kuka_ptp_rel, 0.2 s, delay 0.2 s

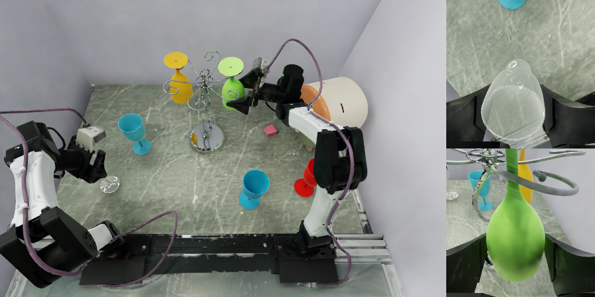R joints 10 110 77 29 -66 -10, 461 -67 253, 25 97 -2, 96 -24 12, 80. L joints 32 69 55 -60 30 58, 224 377 145, 49 -30 -82, -51 -86 1, 68. Camera -124 -4 854, 52 -4 -86, -1 -100 4

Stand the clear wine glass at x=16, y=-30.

R: PTP_REL {A1 -1.05, A2 -0.03, A3 0.83, A4 -0.61, A5 -1.05, A6 1.17}
R: GRIP(39.7)
L: PTP_REL {A1 0.06, A2 -0.08, A3 -0.04, A4 -0.08, A5 0.02, A6 0.06}
L: GRIP(26.4)
